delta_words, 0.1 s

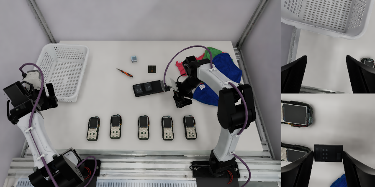R 176 889 476, -49 86 -15, -13 10 99, 53. L -418 775 422, -12 66 74, 99 -1 17, 74. Camera 964, -1 86 50, 100 1 0

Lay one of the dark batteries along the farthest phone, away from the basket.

R right 53 up 2 near 46 tipaway 5 cw 3 tipleft 1 close 11 L right 0 tipaway 0 open 1
